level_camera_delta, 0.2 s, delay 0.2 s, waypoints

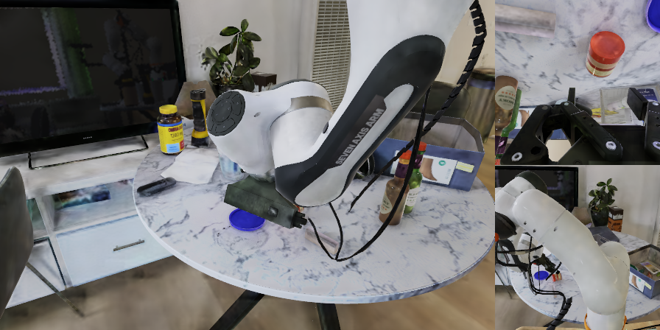R 111 376 606, 41 72 57, -82 1 58, 68. Camera 460, 0 46 89, 100 -1 0

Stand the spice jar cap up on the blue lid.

R496505503502501500501
